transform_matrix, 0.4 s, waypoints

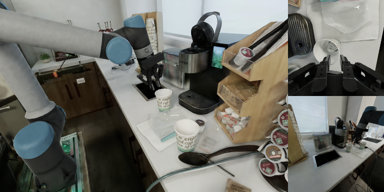R 508 71 173, 23 0 -97, -97 0 -23, 23. Camera 221 -523 490, 31 81 -49, 91 -41 -11
matrix: 0.004 -0.974 0.228 0.508 -1.000 -0.005 -0.003 0.071 0.004 -0.228 -0.974 0.173; gripper: 0.023

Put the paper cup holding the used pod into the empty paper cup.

matrix: 0.003 -0.974 0.229 0.511 -1.000 -0.004 -0.002 0.072 0.003 -0.229 -0.974 0.117
